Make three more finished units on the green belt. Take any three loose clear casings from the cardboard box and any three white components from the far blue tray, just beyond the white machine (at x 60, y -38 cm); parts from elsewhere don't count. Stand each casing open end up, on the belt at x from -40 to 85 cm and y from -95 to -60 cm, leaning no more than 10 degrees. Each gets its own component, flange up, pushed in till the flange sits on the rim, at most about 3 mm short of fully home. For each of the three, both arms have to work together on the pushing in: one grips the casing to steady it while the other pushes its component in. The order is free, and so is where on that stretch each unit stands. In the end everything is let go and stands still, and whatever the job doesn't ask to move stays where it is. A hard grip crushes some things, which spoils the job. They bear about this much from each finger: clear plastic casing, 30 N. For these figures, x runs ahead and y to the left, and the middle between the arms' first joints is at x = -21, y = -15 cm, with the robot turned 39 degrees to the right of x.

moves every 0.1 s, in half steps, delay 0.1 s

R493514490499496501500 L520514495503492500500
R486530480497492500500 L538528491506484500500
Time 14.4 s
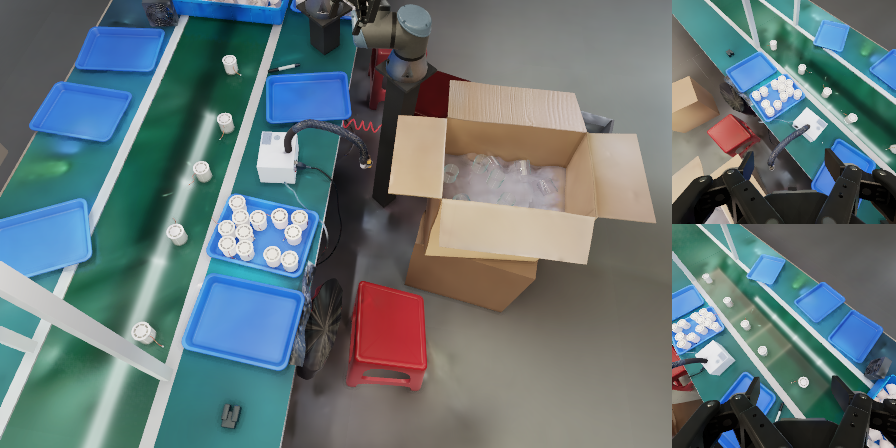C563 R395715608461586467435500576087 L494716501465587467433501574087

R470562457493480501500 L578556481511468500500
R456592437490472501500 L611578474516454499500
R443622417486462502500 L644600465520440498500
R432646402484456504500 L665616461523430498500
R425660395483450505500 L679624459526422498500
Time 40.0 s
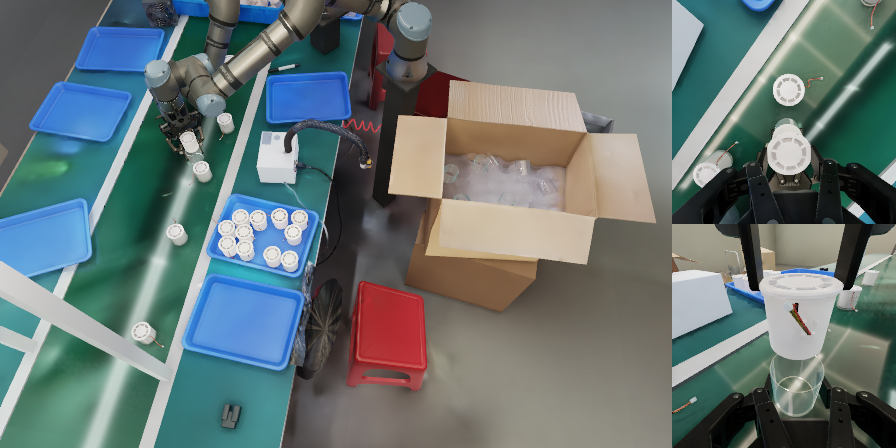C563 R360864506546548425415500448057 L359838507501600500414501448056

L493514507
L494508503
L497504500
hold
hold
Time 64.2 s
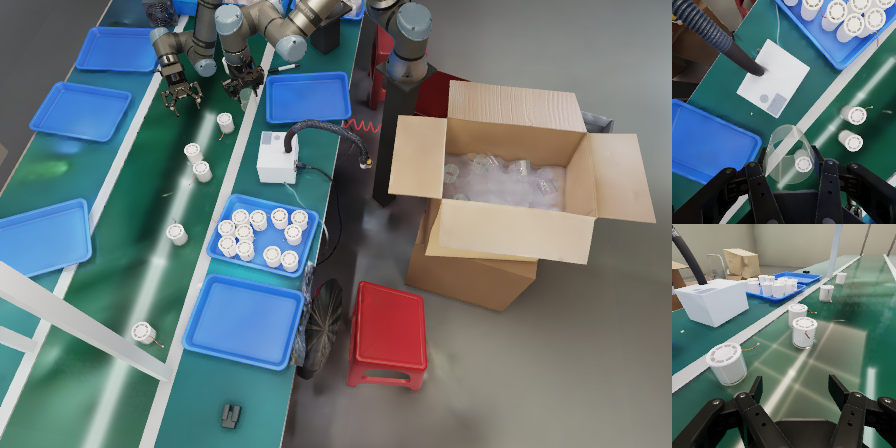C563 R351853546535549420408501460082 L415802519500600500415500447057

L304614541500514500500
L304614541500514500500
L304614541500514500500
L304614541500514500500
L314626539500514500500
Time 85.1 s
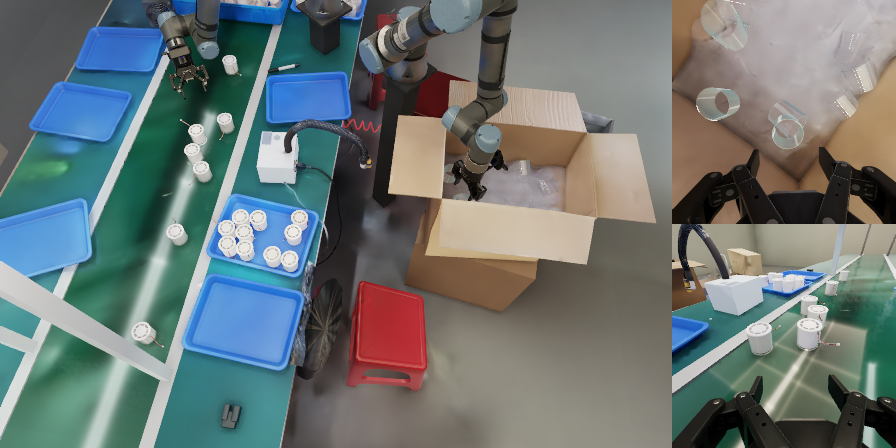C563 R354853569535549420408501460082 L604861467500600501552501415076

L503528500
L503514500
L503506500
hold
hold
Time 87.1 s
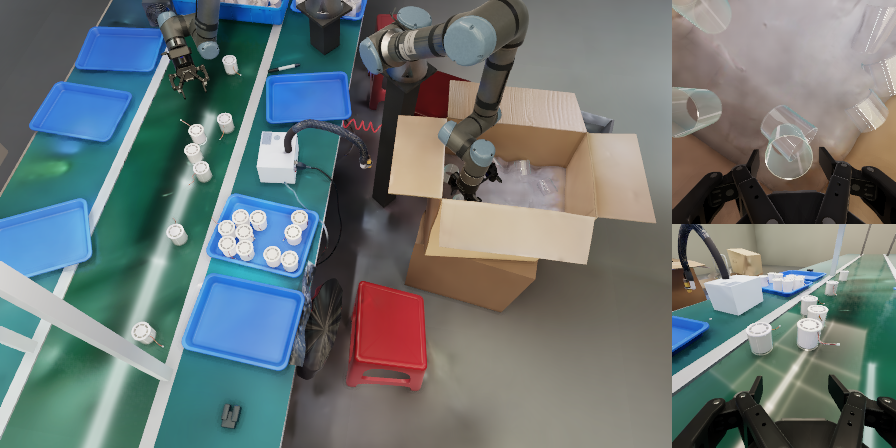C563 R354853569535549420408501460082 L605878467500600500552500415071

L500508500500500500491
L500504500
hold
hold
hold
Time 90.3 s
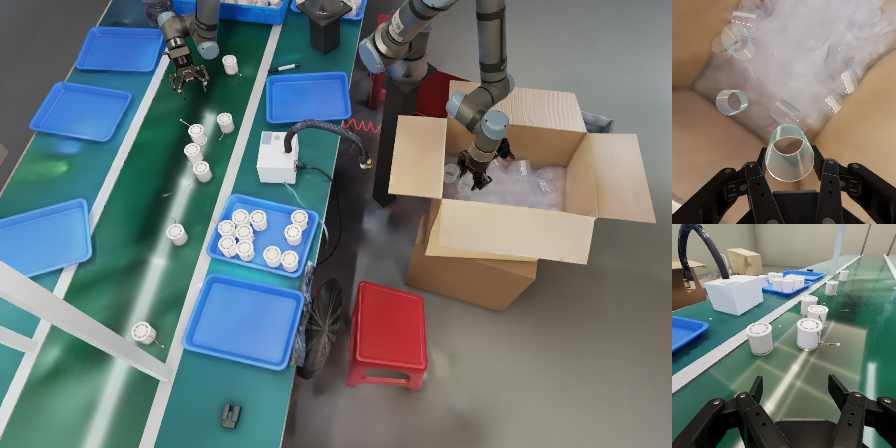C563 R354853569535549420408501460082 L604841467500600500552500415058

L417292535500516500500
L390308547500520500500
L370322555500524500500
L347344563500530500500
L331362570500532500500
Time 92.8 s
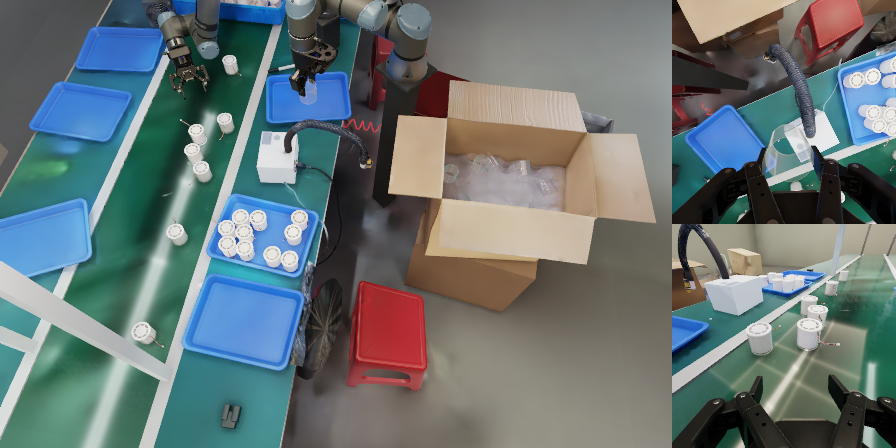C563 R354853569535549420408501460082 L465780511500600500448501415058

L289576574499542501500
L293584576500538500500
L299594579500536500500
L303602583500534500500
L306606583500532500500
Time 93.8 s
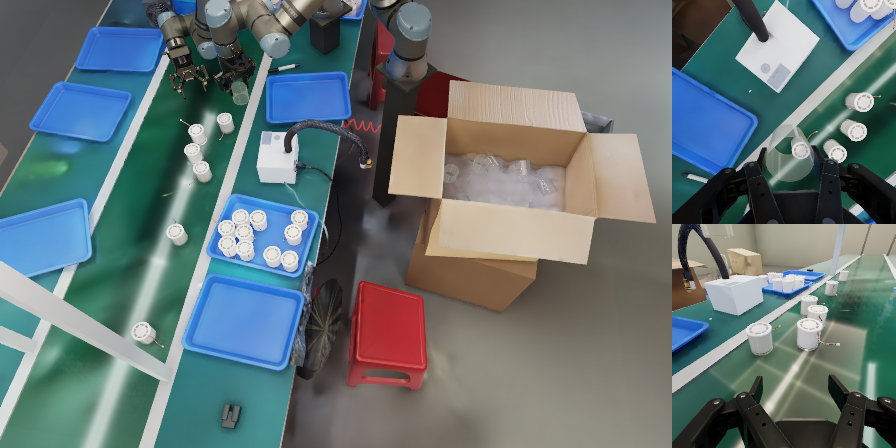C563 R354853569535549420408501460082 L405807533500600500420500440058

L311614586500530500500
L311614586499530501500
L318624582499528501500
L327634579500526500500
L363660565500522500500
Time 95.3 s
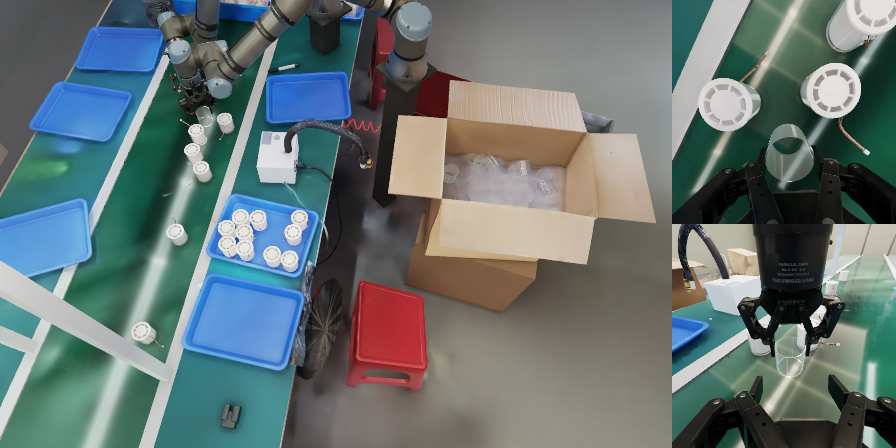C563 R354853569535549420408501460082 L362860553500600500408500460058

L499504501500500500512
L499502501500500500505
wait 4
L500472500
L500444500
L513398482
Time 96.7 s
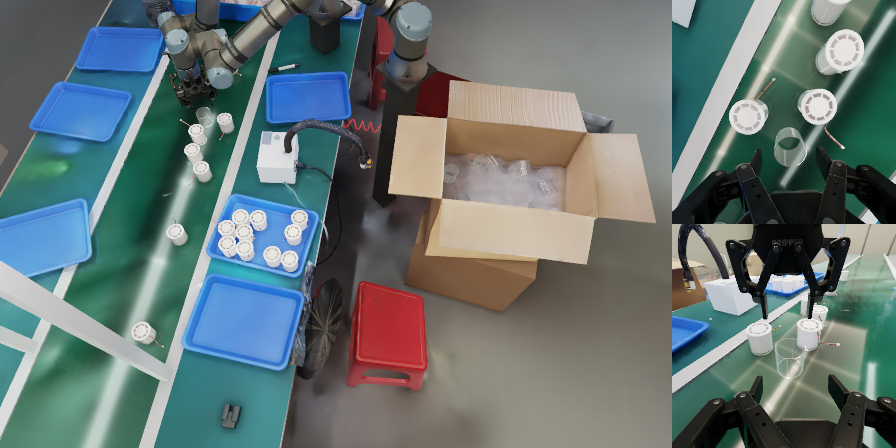C563 R354853569535549420408501460082 L368842544500600500407500462070

R522530454 L624438326500510500500
R530538444 L630444321500512500500
R533542439 L632448319500512500500
R533544436 L633448318500512500500
R534546434499500501500 L634452319500512500500
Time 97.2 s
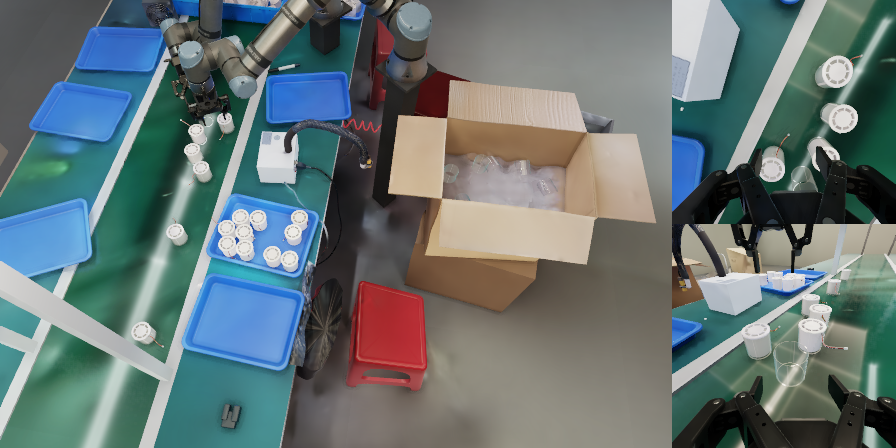C563 R357857562535549420408500460082 L384834520500600500406501467070

R533546433 L634456319499512501500
R531542440 L639466321499510501500
R527536447 L641474321499510501500
R521526464 L647488324500510500500
R512518478 L650498327500510500500
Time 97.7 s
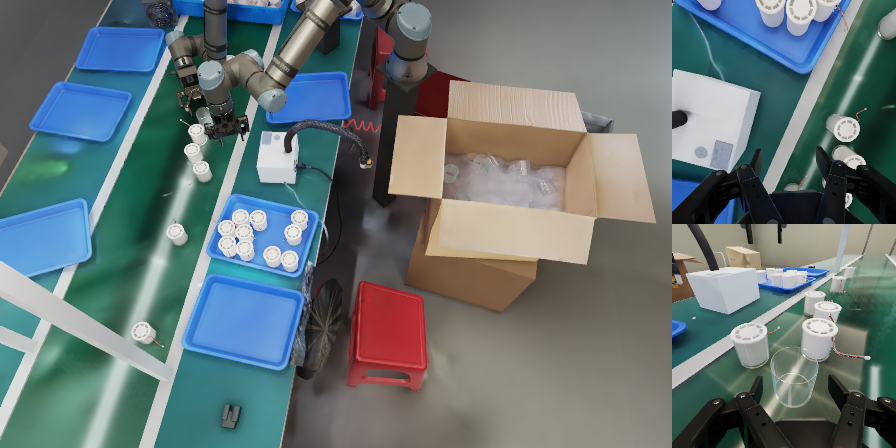C563 R362863553535548420408500460082 L404828493500600500404500473070

R507512487 L654514331500510500500
R504508493 L657524334500510500500
R503504497 L659538340500510500500
R501504499 L662548345500508500500
L663562353500508500500
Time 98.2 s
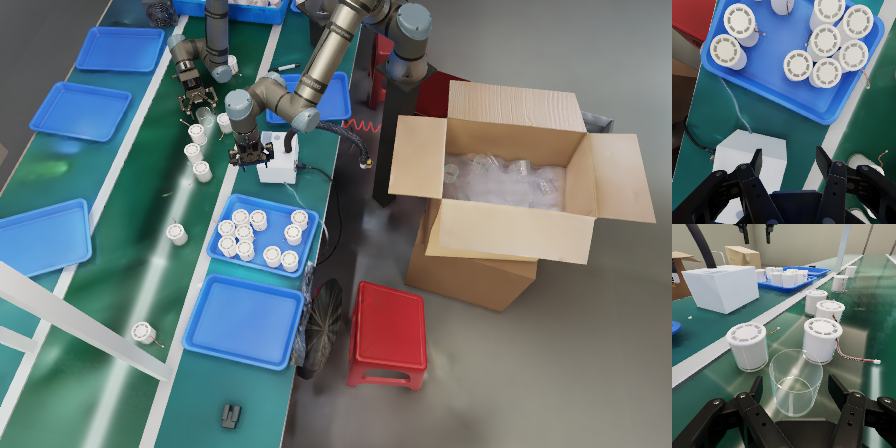C563 R363864551535548420408500460082 L429831465500600500402500478070

L665574357500508500500
L657576367500508500500
L649574375500506500500
L623562397
L601552418500504500500
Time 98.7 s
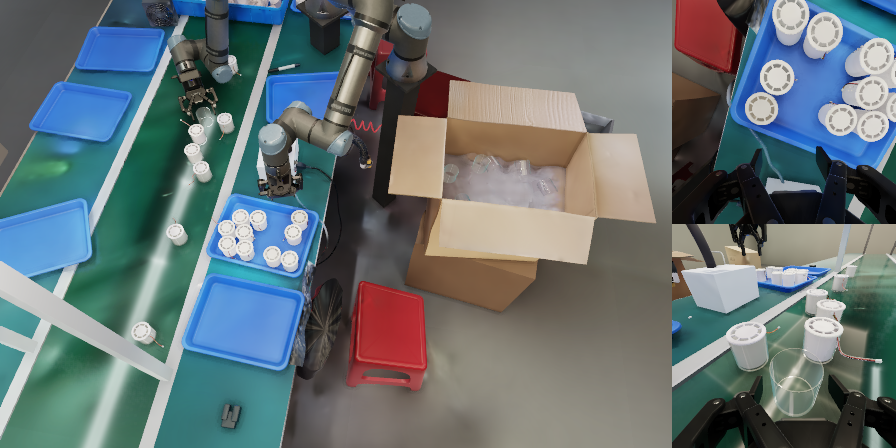C563 R363864551535548420408500460082 L450840446500600500402500482070

L569534445
L543520464
L525510479
L513506490
L507502493
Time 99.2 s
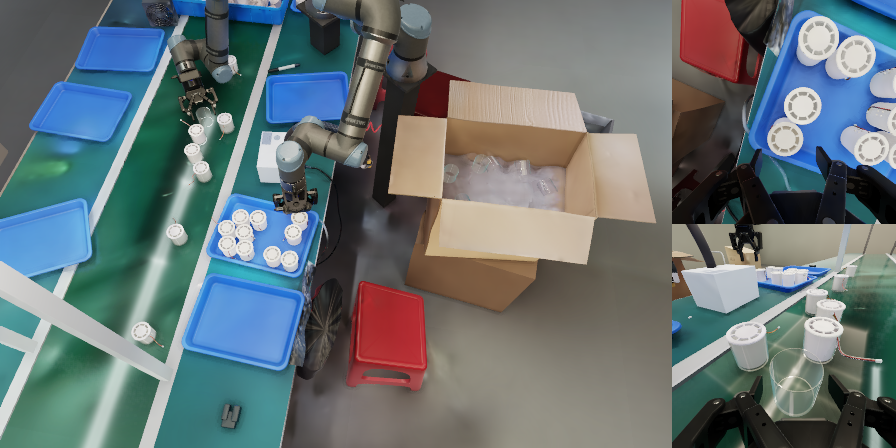C563 R363865551535548420408500460082 L460845438500600500401500483070

L504502496
hold
hold
hold
hold
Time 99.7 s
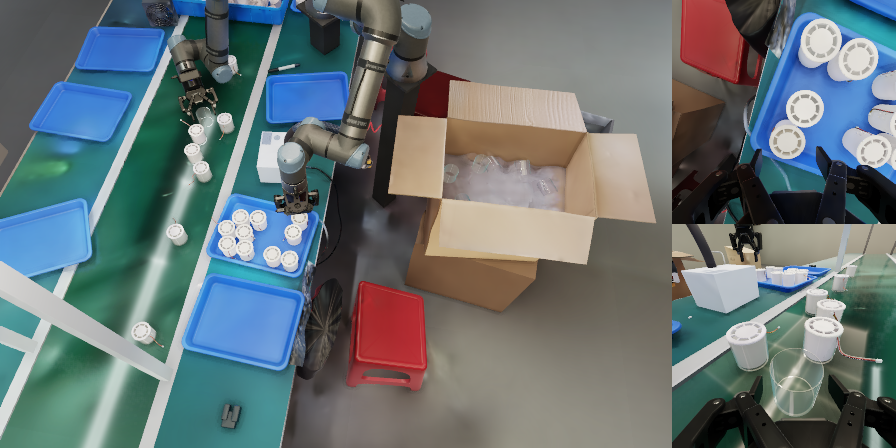C563 R363865551535548420408500460082 L461846437500600500401500483070

hold
L499514501
L499530501
L499544501
L500554503
L500554503
L498550504
L498536504
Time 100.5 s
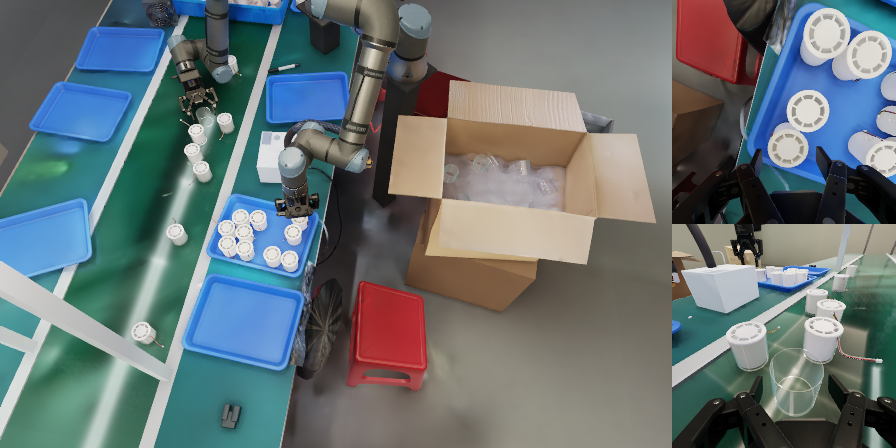C563 R363865551535548420408500460082 L461853437500600500401500483070

L500524503
R500500500500500500475 L500514503501500499476
R500500500500500500475 L500508503501500499476
R500500500500500500475 L499504501501500499476
hold
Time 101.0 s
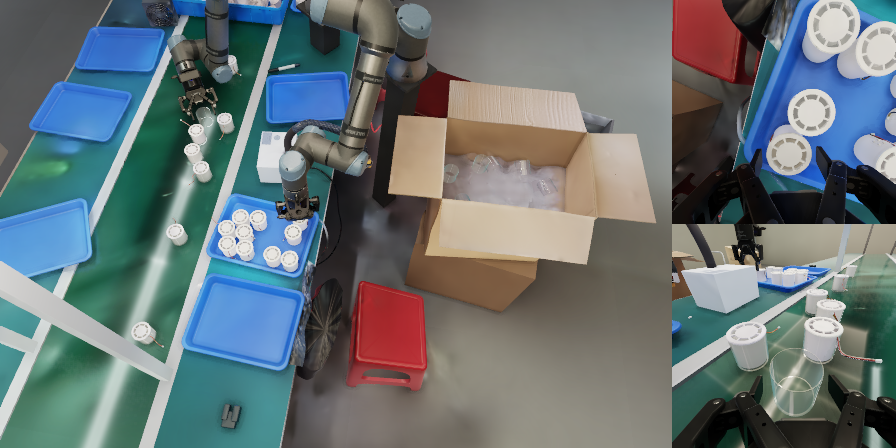C563 R363864551535548420408500460074 L461856437500600500401500483065

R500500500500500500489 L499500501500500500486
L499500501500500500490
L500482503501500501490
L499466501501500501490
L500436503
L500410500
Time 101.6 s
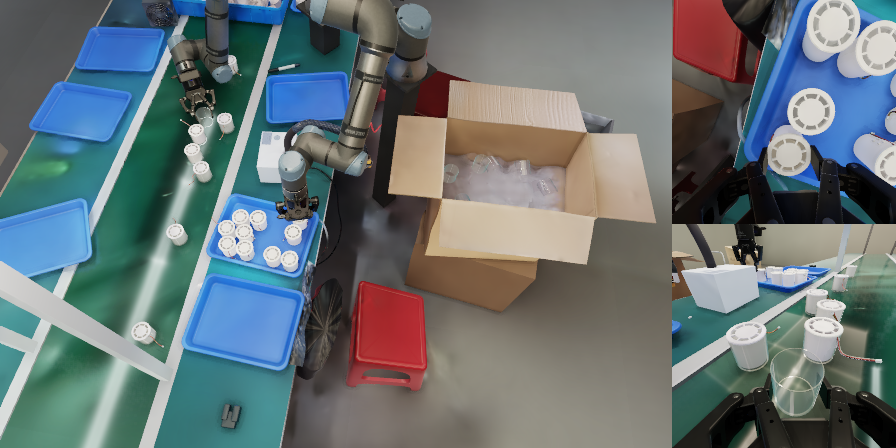C563 R363864551535548420408500460057 L461854438500600501401500483056

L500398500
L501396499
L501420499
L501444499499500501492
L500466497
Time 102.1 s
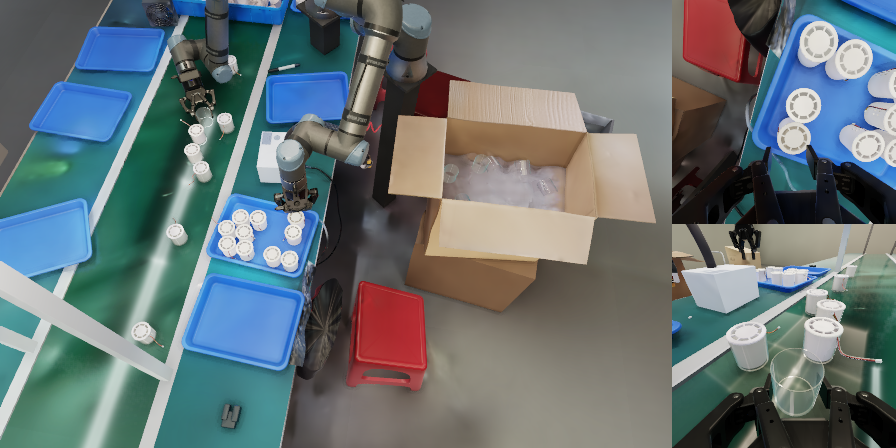C563 R363864551535548420408500460057 L460842438500600501401500483047

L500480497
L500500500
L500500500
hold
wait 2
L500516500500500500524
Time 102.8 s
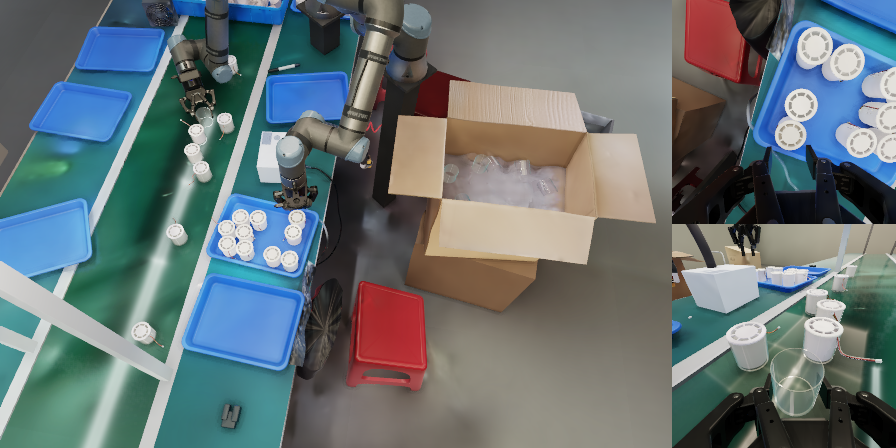C563 R363864551535548420408500460057 L460839438499600501401499483046

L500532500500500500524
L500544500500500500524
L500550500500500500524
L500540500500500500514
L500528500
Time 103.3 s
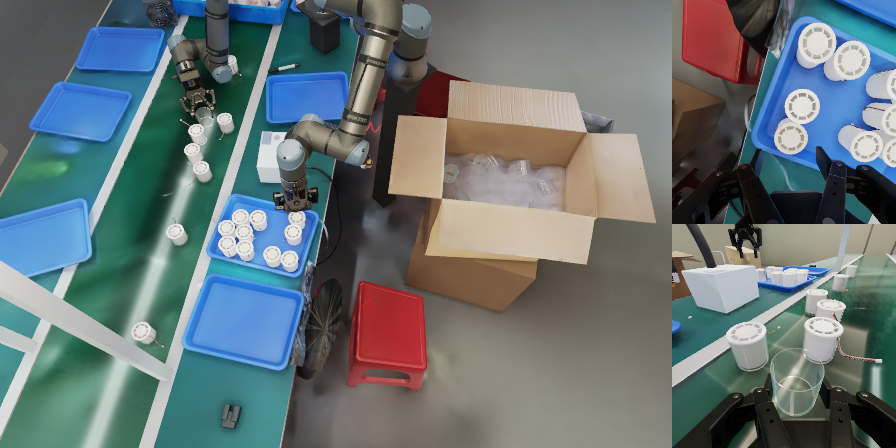C563 R363864551535548420408500460057 L460843438499600500401499483070

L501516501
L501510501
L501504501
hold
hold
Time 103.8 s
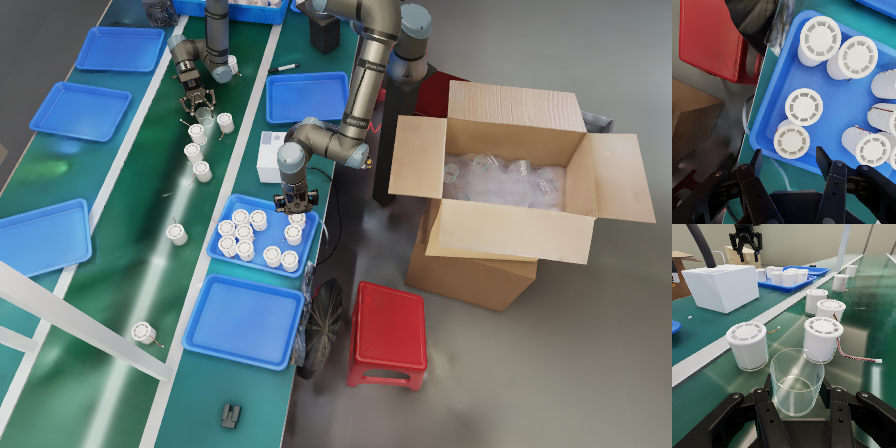C563 R363864551535548420408500460057 L460846438499600500401499483070

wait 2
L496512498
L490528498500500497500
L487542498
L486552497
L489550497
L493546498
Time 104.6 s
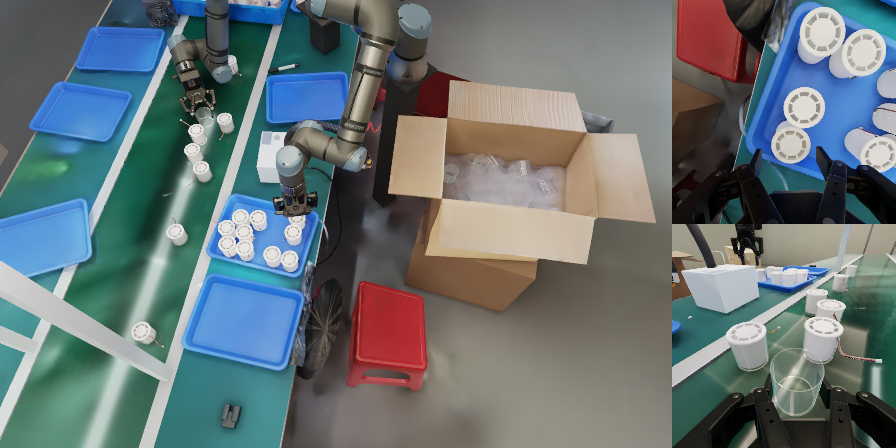C563 R363864551535548420408500460057 L459850438500600501401500483070

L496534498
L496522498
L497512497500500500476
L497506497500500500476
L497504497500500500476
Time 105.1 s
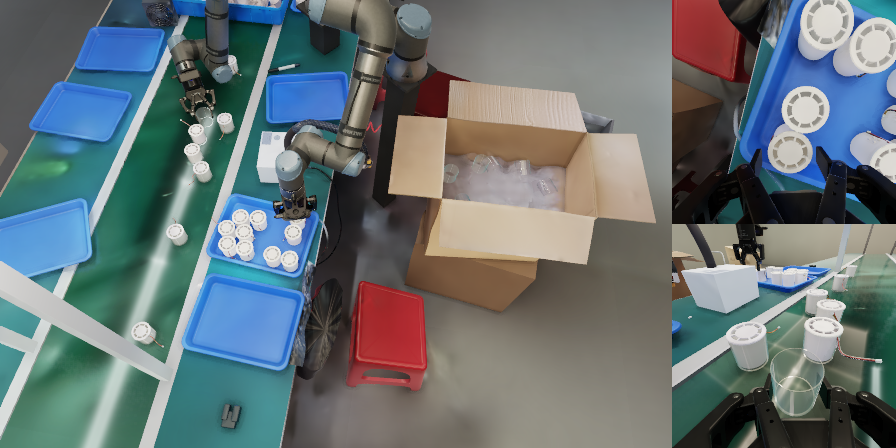C563 R363864551535548420408500460057 L459855438501600501401501483070

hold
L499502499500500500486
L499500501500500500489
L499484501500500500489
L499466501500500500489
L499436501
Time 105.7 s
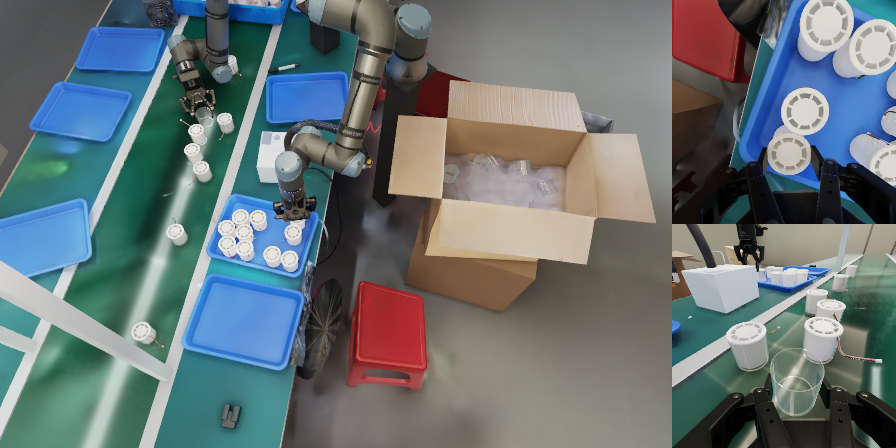C563 R363864551535548420408500460057 L459855437501600501401501483056

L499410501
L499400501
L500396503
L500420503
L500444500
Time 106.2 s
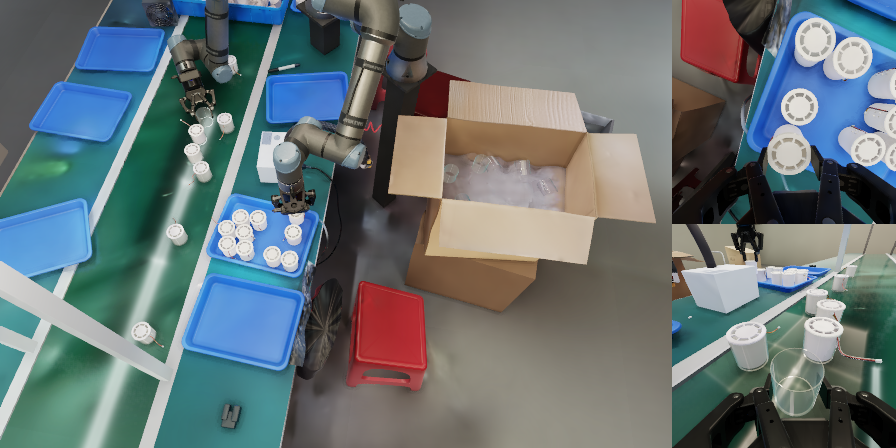C563 R363864551535548420408500460057 L459842438501600501401501483056

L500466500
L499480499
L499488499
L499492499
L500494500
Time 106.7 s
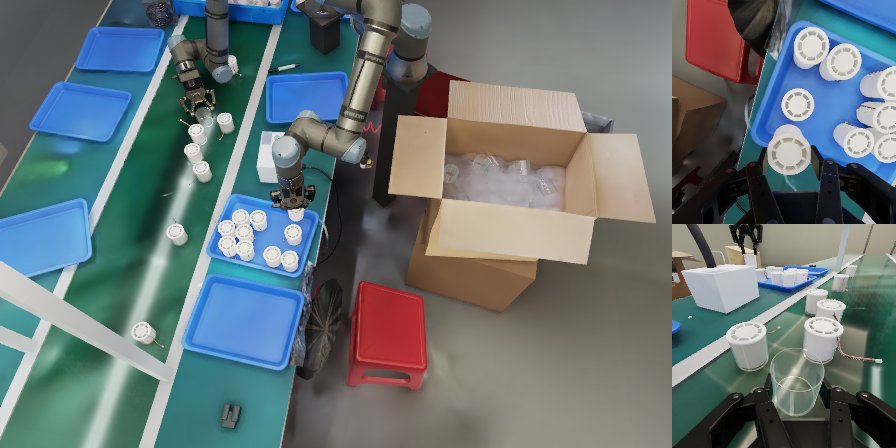C563 R363864551535548420408500460057 L459838438501600501401501483056

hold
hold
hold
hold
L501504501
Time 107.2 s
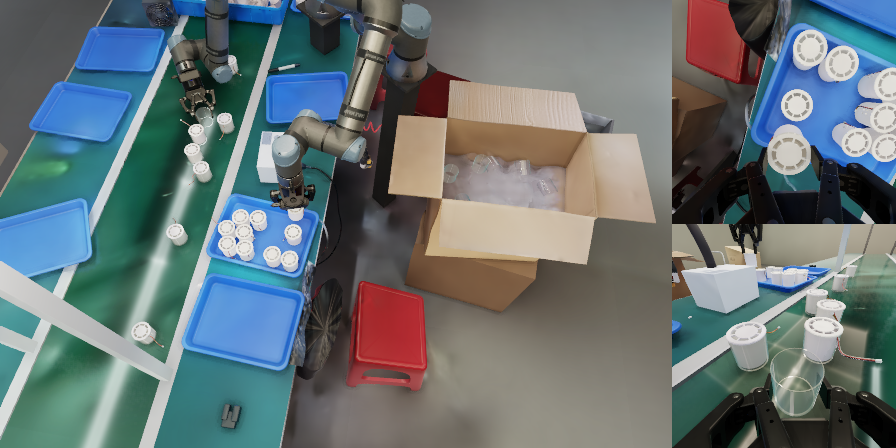C563 R363864551535548420408500460057 L458838438501600500401501483056

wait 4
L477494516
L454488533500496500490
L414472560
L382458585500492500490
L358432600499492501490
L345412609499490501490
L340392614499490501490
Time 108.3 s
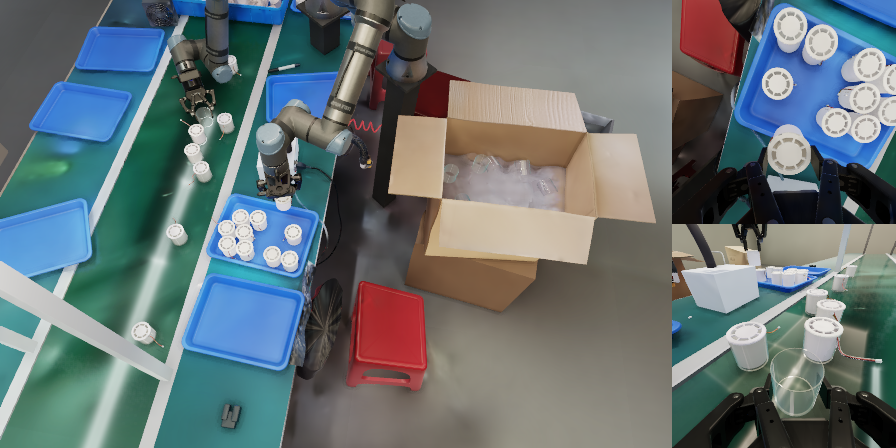C563 R363864551535548420408500460057 L443833449501600501402501480056

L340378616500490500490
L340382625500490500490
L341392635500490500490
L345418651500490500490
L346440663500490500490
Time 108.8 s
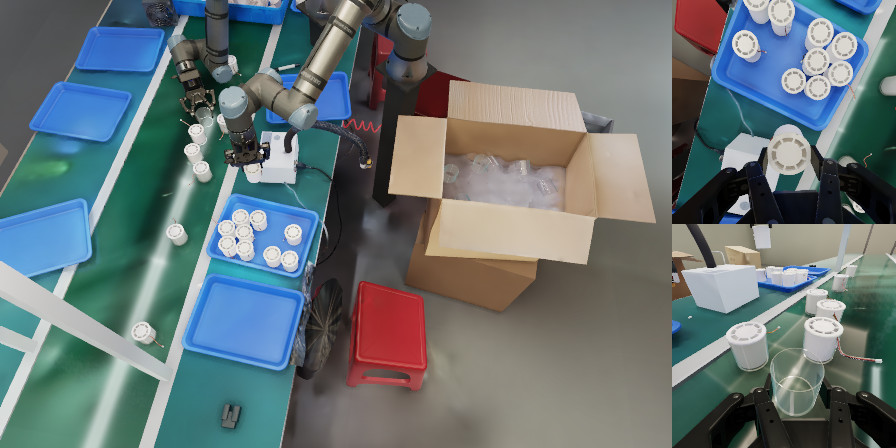C563 R363864551535548420408500460057 L422818465501600501403501476056

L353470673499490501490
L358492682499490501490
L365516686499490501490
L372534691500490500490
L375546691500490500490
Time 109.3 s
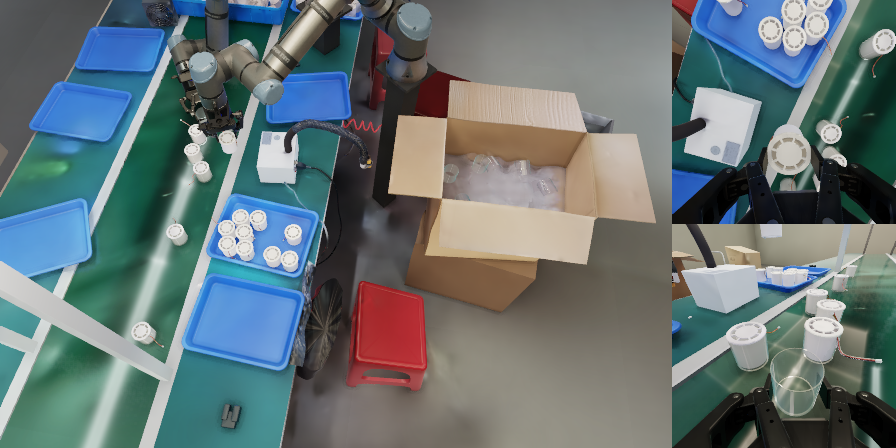C563 R363864551535548420408500460057 L400814491500600500404500470056

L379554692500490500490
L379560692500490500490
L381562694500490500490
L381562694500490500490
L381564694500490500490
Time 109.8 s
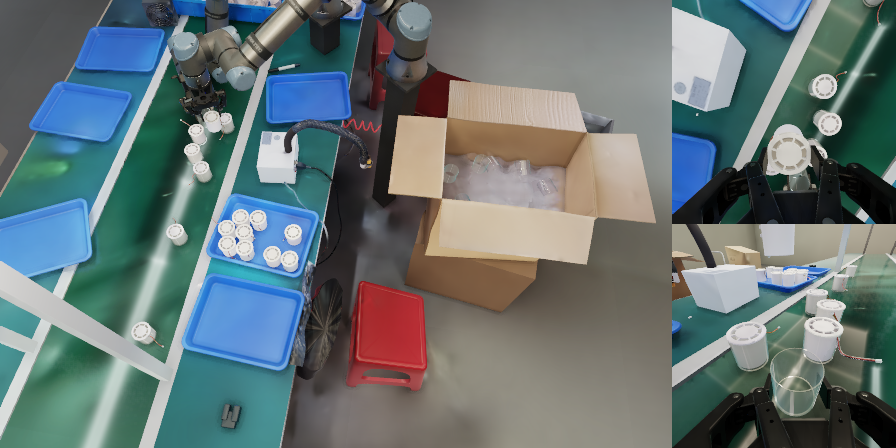C563 R363864551535548420408500460057 L381822520501600500406501466056

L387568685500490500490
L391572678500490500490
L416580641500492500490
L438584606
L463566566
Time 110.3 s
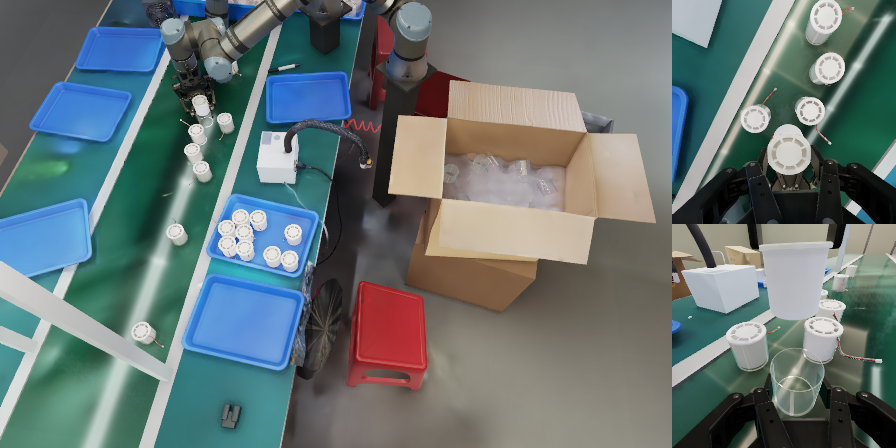C563 R363864551535548420408500460057 L364834548501600500408501461056

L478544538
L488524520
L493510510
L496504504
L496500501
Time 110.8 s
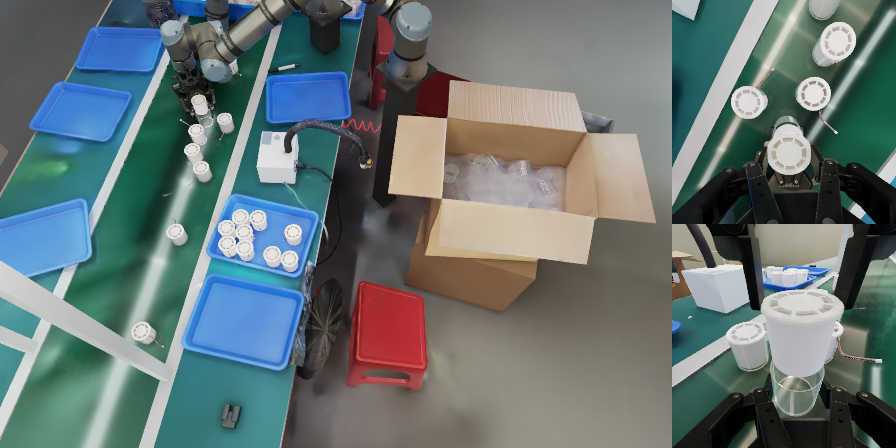C563 R363864551535548420408500460057 L362840552501600500408501460056

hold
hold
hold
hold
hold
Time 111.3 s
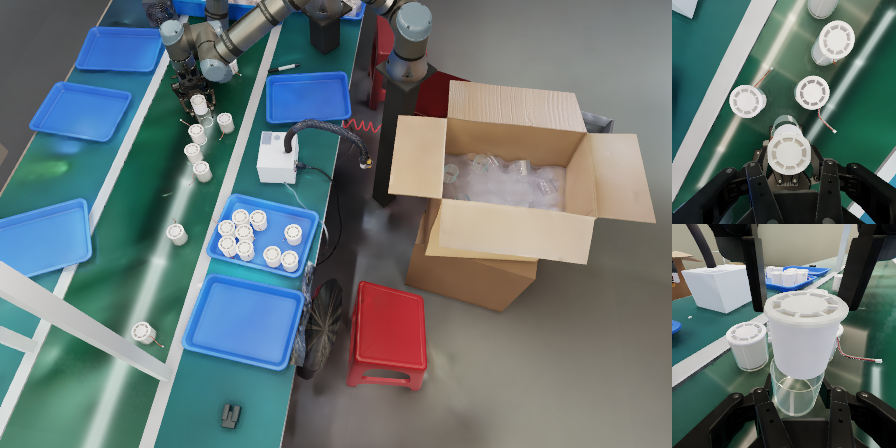C563 R363864551535548420408500460057 L361840552501600500408501460056

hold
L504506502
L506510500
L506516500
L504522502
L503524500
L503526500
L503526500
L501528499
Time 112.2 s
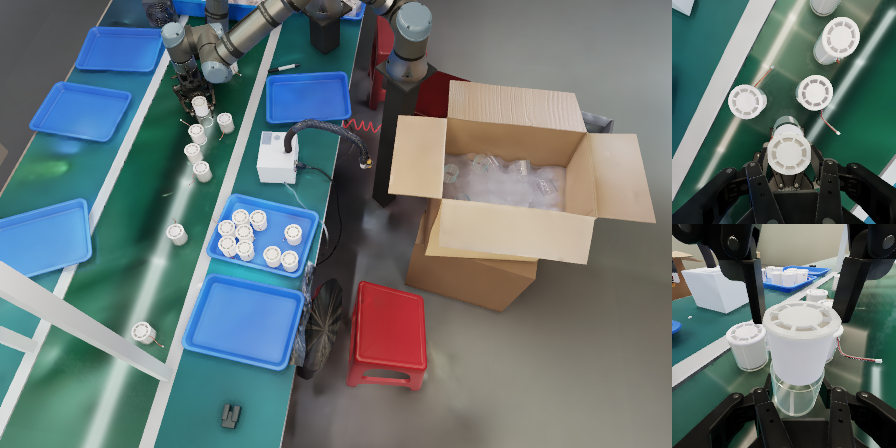C563 R363864551535548420408500460057 L362843553501600500408501460056

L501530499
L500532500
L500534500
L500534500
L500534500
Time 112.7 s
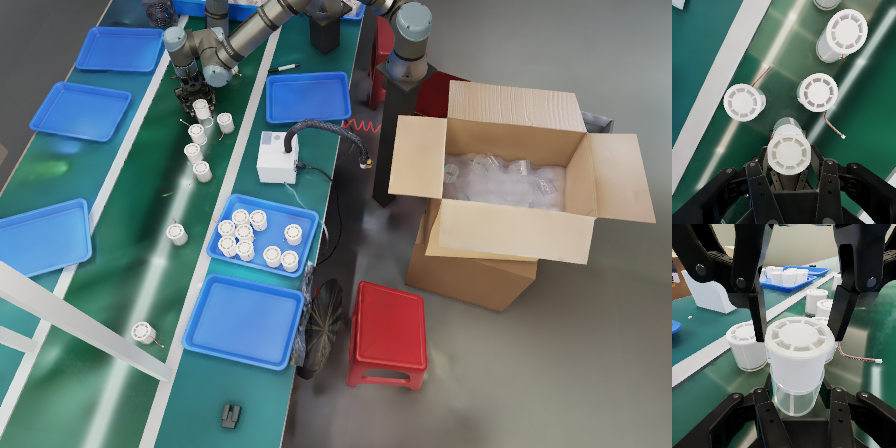C563 R363864551535548420408500460057 L362847553501600500408501460056

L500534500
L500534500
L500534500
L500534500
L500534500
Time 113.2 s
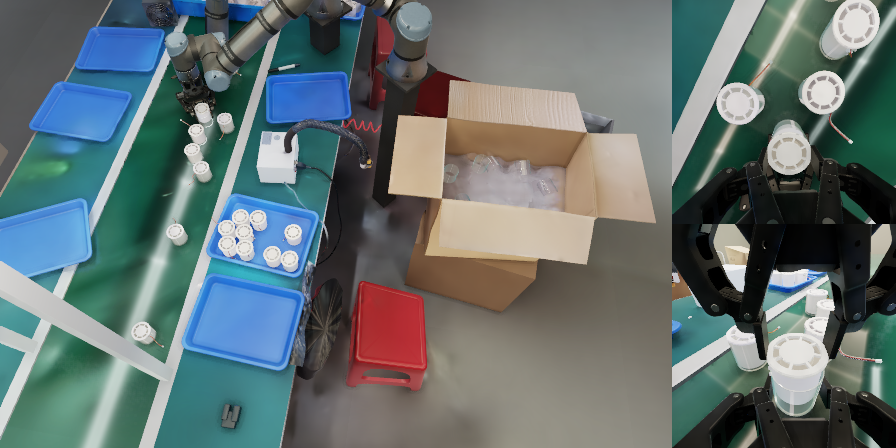C563 R363864551535548420408500460057 L362852553501600500408501460056

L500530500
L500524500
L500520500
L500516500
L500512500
